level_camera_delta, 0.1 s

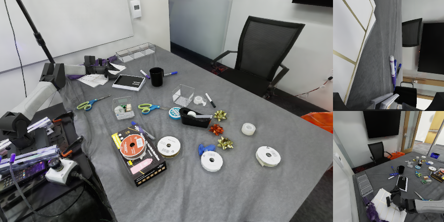R -372 567 1032, 90 27 34, 26 -96 5, 50. Camera 608, -4 67 74, 100 5 0

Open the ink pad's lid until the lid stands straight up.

R503495505502498499501
